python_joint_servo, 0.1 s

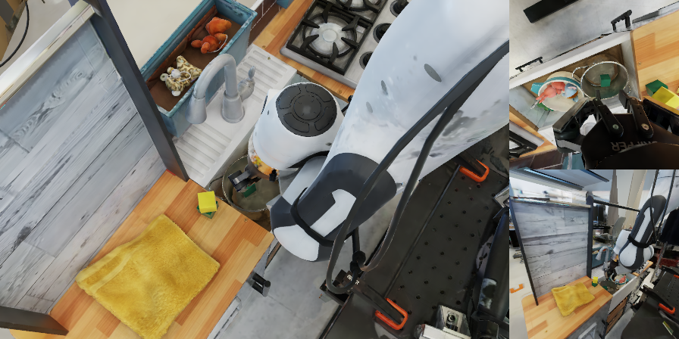R joints 9 57 -3 -116 6 184 20, 578 53 145, 20 -1 -98, 30 95 5, 43. Camera 401 295 948, 22 -28 -93, -79 -61 0
arm.servo_j([0.164, 0.995, -0.048, -2.021, 0.097, 3.218, 0.357])
arm.gripper.move(0.043)

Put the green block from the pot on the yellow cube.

arm.servo_j([0.129, 1.020, -0.024, -2.006, 0.067, 3.247, 0.321])
arm.gripper.move(0.044)
